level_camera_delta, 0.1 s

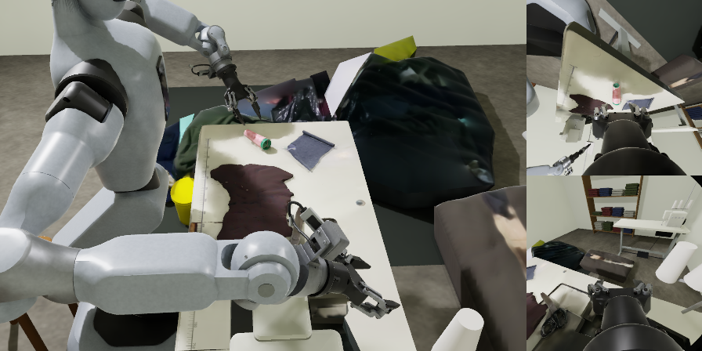R 211 681 506, 73 60 32, 40 1 -92, 90. L -41 824 1269, 46 63 -62, 79 4 62, 64. Camera 894, 0 64 77, 100 0 0

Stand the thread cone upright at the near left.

L500502495504504497498
